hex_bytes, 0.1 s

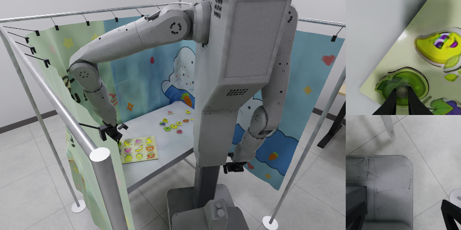R 417 1178 1011, -5 92 38, 99 0 12, 89. L -380 946 1050, 2 99 13, 76 7 -65, 14. Base. Head 17 69. Camera 968, 0 56 83, 100 0 0

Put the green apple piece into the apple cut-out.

8008008008008008000348077FD803800800800B3C800800800800800
